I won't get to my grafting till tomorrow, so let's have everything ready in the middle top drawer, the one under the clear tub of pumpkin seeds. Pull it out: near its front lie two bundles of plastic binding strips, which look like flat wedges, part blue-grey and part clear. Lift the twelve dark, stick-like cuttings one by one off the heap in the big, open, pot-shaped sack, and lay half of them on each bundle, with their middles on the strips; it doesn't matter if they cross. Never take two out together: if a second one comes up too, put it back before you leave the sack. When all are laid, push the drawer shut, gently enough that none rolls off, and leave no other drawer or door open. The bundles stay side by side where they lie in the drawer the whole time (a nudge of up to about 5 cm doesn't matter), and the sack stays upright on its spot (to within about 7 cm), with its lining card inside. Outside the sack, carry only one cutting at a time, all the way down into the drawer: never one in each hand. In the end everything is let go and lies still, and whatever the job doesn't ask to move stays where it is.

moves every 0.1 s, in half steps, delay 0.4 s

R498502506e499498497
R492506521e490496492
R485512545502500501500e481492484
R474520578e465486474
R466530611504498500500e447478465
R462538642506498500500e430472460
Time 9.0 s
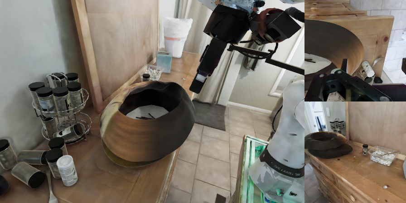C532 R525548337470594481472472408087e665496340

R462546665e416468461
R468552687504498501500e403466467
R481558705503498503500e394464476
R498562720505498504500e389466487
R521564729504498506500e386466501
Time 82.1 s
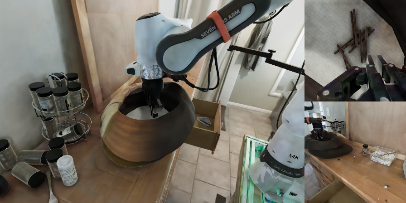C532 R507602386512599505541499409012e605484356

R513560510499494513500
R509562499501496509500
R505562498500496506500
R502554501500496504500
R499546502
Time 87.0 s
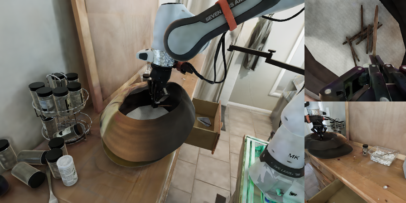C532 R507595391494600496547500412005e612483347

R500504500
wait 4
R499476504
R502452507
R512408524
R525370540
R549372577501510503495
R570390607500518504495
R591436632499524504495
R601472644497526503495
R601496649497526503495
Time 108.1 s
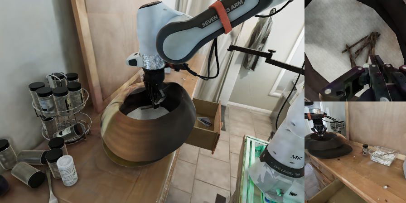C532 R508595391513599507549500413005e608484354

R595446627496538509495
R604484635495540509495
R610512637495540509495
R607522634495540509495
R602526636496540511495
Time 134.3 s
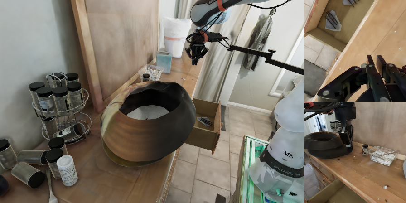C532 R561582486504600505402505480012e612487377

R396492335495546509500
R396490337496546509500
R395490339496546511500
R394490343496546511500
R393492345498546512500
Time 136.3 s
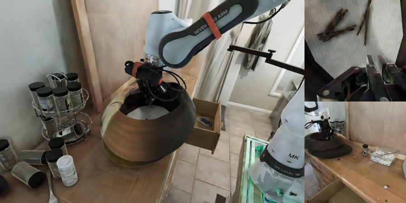C532 R502601407493600506415491552012e605485360

R488504491
R490504492
R493504497
R496502500
R497500503
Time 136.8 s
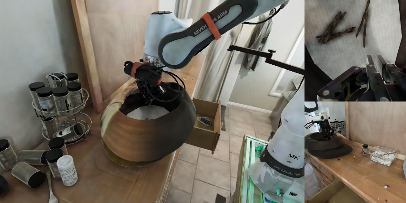C532 R501601406492600506416490553012e605485361

R498498506
R499498504
R499498504
hold
hold
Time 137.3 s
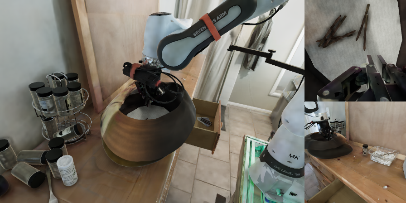C532 R500602405492600505416490553012e604485361

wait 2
R503534499501502498500
R503566497499504497500
R501588496
R501598496
R501586496
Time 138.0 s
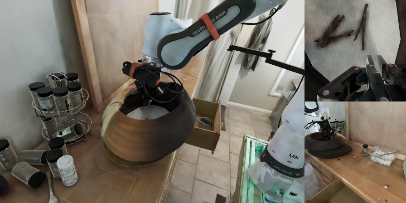C532 R499602406492600505416490554012e604485362

R501572498
R499552497
R499538497
R501528496
R501524496
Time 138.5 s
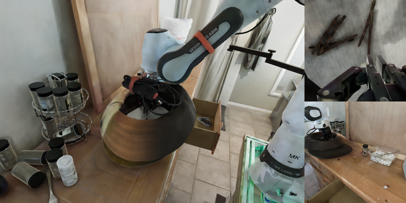C532 R500616406494600505416492554012e599488370

R503520497
R503520497
R505514498
R505514498
R505514498
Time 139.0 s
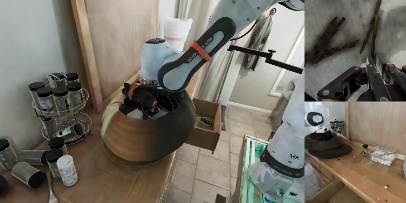C532 R499623405494600504416493554012e595490374

R505514498
R505514498500502504488
R505514498500502504488
R505514498501502503491
R507514498
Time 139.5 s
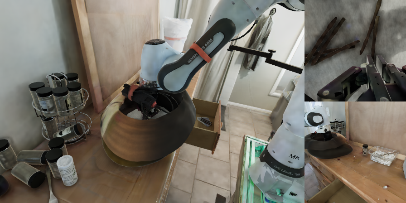C532 R499624405494600505416492554012e595490375

R507514498
R508514497
R508514497
R508514497
R508514497
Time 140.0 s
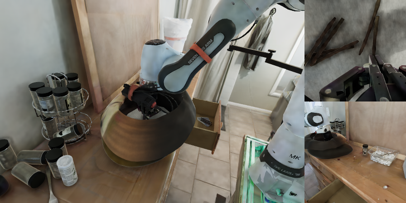C532 R499624406493600505417491555004e595490375

R508514497
R508498497
R508480497
R508462497
R508446497
R510414495
R515388495
R523368492
R530358488
R533378487
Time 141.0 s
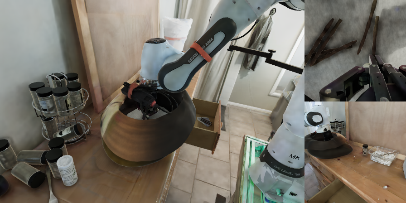C532 R498621406492600505418490556004e596489373

R533400487
R530438488497496497496
R524466488497496497496
R521484491495496496496
R519492490495496496496
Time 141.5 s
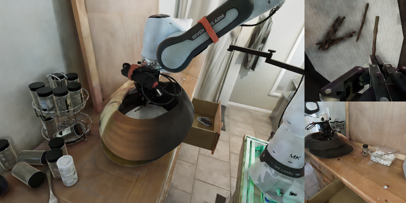C532 R499602406491599506418489557004e603485362

R519492490495496496496
R517492489495496496496
R514490492
R510490495
R506492496
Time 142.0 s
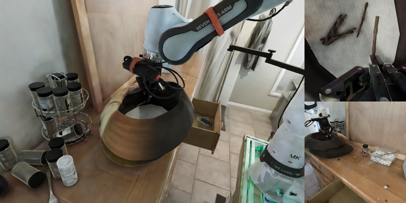C532 R500597406491599507418489556004e606484358

R503494499
hold
hold
R502504501
R500504500
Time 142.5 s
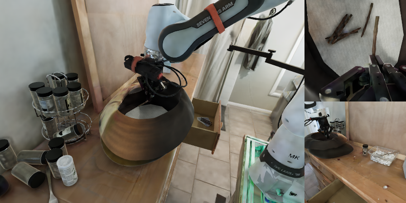C532 R502596404493600505417491555004e607484357

hold
hold
hold
hold
R501476503
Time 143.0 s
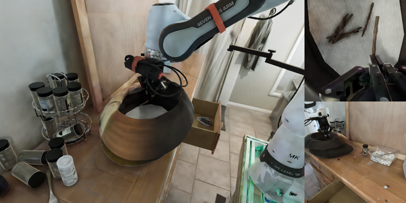C532 R502596404493600505417491555004e608484356

R502452505
R518410520
R531374536
R566378568501480503496
R594398594502462505496
R619444613504452506496
R632482620504448506496
R637510617502448505496
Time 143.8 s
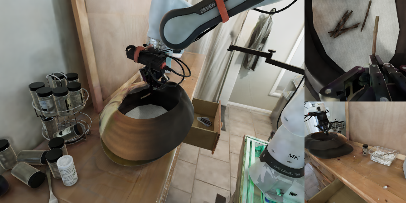C532 R505585407493600505417491554004e611483352

R633520616502446505496
R629526616504446506496
R624528617505446508496
R622542612507446509496
R622554607507444509496
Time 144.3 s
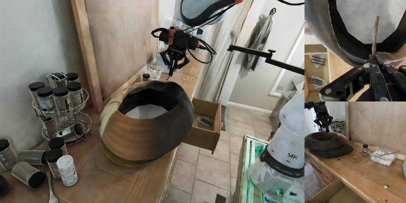C532 R526576429488599503404488527004e619483346

R618580595507438505496
R614602587508432501496
R603628568509428493496
R596646552511426487496
R585662531513426484496
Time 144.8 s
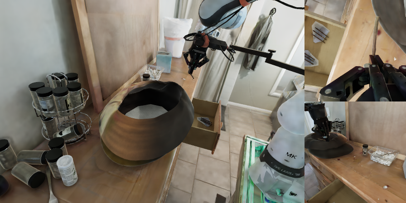C532 R552582449484599500402484492004e622482350

R578670520514426482496
R568676512514428482496
R561680509515430482496
R550684511511452487496
R541688511508470490496
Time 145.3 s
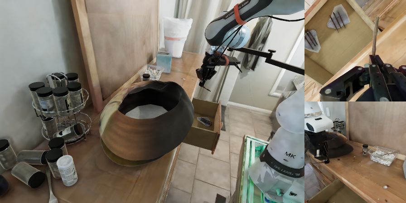C532 R572605457488599497415488449004e620483361

R529690513505484493496
R521694517504490495496
R512696518503494497496
R505696521
R495680524
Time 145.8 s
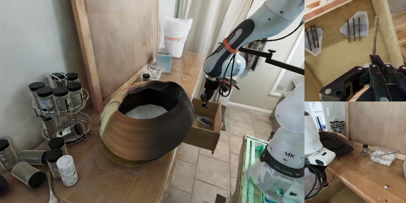C532 R581636456496600500434497425004e613488380

R490666526
R488634525
R489606524
R489578522
R489558522
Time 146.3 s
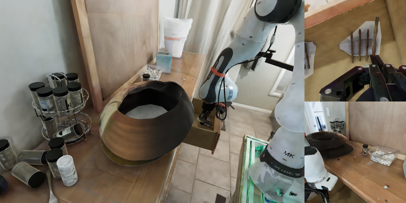C532 R585667455498600500436499423004e605503405

R491538518506498502496
R492524516
R492516514
R493512512
R494510510
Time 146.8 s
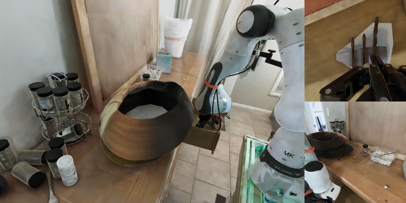C532 R585683456498600499436498423004e601517417

R495512507
R498510506
R499506504
hold
hold
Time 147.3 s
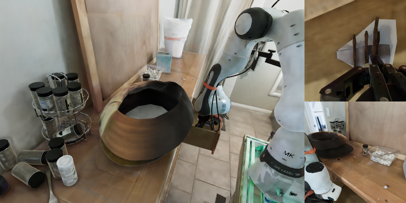C532 R584685458497600501436499423004e601519418

hold
hold
hold
hold
hold
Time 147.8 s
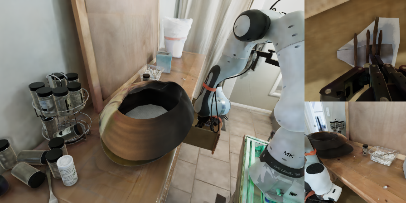C532 R583686458497600502437500423004e600520419

hold
hold
hold
R501498498500500500514
R501498498500500500508
R501498498500500500507
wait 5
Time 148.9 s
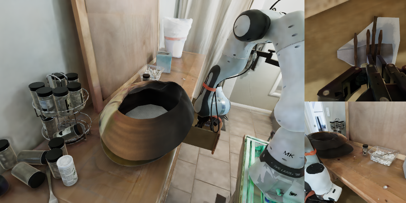C532 R583686458497600502437500423011e601520419

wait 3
R501472498
R501448498
R501402498
R501366496
R501332492
R503312486
R502302484
R503300480
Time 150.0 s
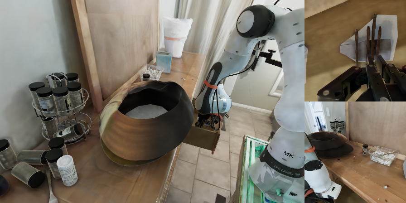C532 R583680459496600504437501423011e602514414

R493304478
R486308480
R476314484498492495500
R468318490500484494500
R452326496502468494505
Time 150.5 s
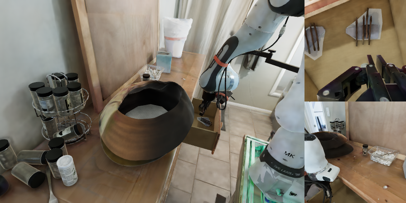C532 R582648461495600503437500422011e609494392

R437330503505454493505
R418340501505440493506
R405350495507434492500
R394370476507432492500
R385384460505434491500
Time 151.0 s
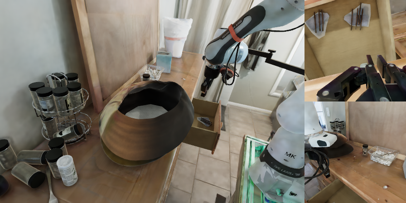C532 R576614459495600504447501415015e618483366

R379408436505438491500
R375424419505444491500
R377446403505450491500
R378460393505452491500
R381472387505454493500
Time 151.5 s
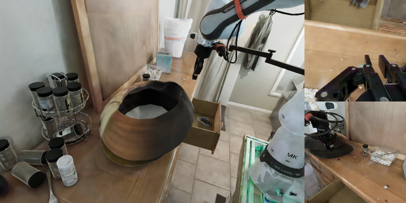C532 R556588454493599508486507401019e622482354

R384478384503456493500
R384480384502456494500
R382480384502456494500
R378480382502456494500
R375482381502454494500
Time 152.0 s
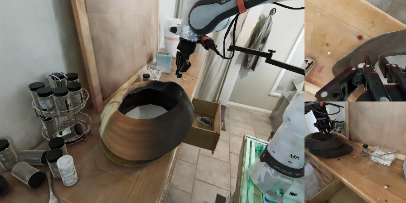C532 R532580434493599511519512403019e622483348

R373506384502452494500
R373528391502450494500
R393572418502466494500
R408606445501480496500
R430618475499492497500
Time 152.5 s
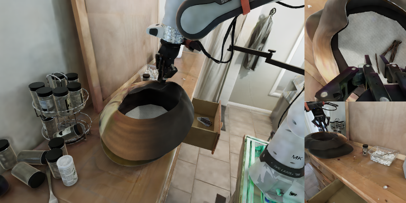C532 R510577409490599513547516413019e620483346

R447618492
R461592500
R469566503501506503500
R473536503501506503500
R478516502503506503500
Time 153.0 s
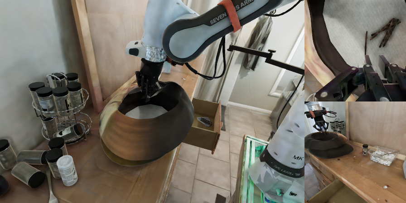C532 R497591394491599512565515425019e611483352

R480504503503506503500
R481500504503506503500
R482502502504506501500
R484502502504506501500
R485502501502506501500
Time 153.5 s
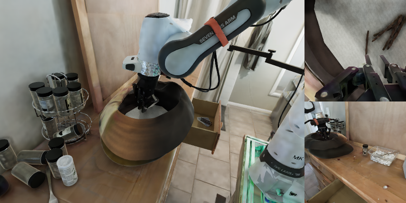C532 R495601393491599510565513425019e605485358

R485502501
R487502501
R490502503
R495500502
hold
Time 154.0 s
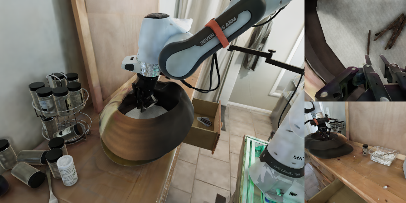C532 R494601394491599512563515424019e604485359

hold
R506498502
R506498502
R506498500
R506498500
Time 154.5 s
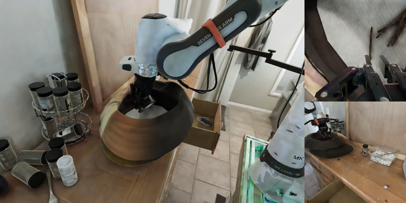C532 R492602393490599512563515423019e603485360

R504498500
R504498500
R504498500
R504534500
R504570501
R497592501
R489602500
R486592499
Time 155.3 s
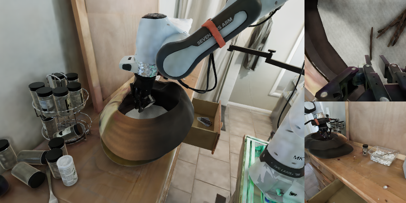C532 R492602394491599512563515423019e602485360

R484578498
R486558497498502506500
R487544495498502506500
R489534496500502506500
R489528496
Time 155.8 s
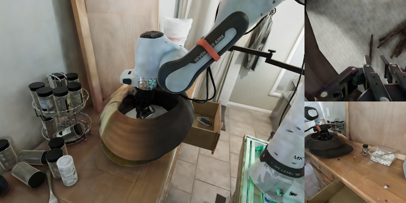C532 R493615395493599513564514424019e597488366

R491526496
R491526495
R493520495
R493518495
R494518493
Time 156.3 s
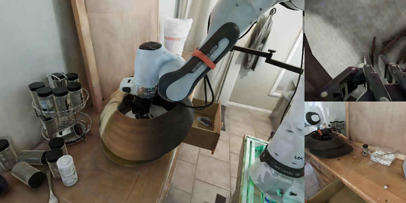C532 R492622395493599513563514424019e593490370

R494518493
R494518493496502505480
R494518493496502505480
R496518494497500503484
R500516496497500501494
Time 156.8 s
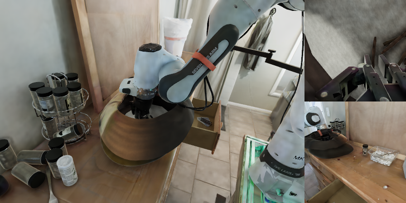C532 R492623395492599513563515424019e592490370

R499516497497500501495
R499516497497500501495
R499514497
R499514497
R499514497
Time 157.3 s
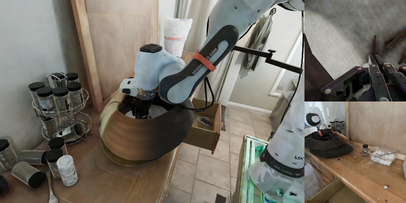C532 R491623394491599513563516424005e592490370

R499514497
R499498497
R499482497
R501464496
R501446496
R508414497
R515388495
R526366495
R534356494
R535376492501496496495
R535400492500496496495
R529438492500496496495
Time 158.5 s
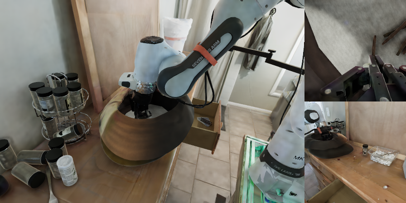C532 R490615394489599512561516422005e596488367

R524466494498494495495
R518484492496494494495
R518490492496496494495
R516490493495496496495
R514490492495496496495
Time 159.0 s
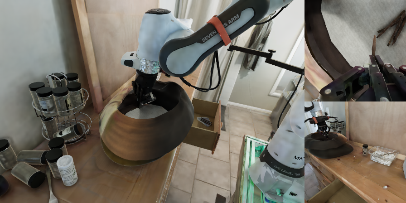C532 R493598394489598514560518422005e606484357

R511488494
R508486497
R505488498
R501492498
R500498500
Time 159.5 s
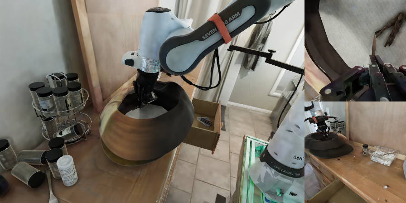C532 R494597394490599512562515423005e606484357

hold
R499504502
R499504502
R497504501
R498504499
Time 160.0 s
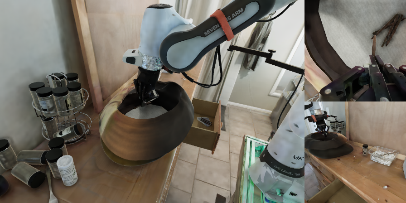C532 R495595393491599512563515423005e608484355

R498504499
R498504499
R498504499
R498504499
R499478502
R502452505
R516406525
R530368544
R561370581501512503495
R586390610501524503495
R608436632499530504495
R617474642497532503495
R620500643495532502495
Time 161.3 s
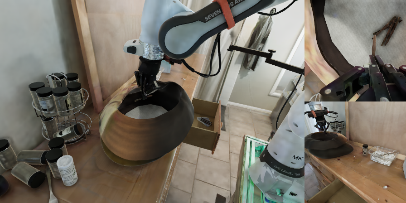C532 R497586396491599510562513423005e611483353

R622510639495532502495
R617510635495532502495
R613508634495532502495
R610506637496532505495
R607510638494532504495
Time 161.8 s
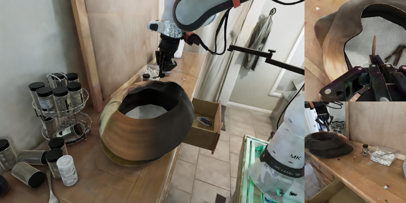C532 R515576423492599510546513412005e618483349

R603510643494532504495
R597510647494532504495
R596514651494534504495
R598520652494534504495
R603536643494534504495
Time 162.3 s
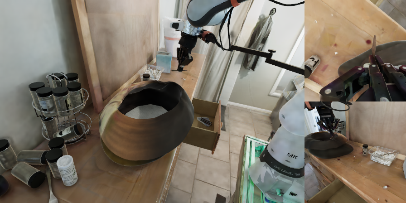C532 R539578449493599508526510404005e618483354

R608548636494534504495
R611572618493542502495
R613588606494550500495
R610610581495558496495
R607624563496562494495
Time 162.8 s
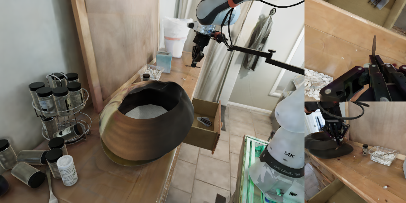C532 R561582474492600506504506400005e617484366

R601638539498564493495
R601646522499564491495
R593656508497562490495
R587662504498562489495
R571668504500548489495
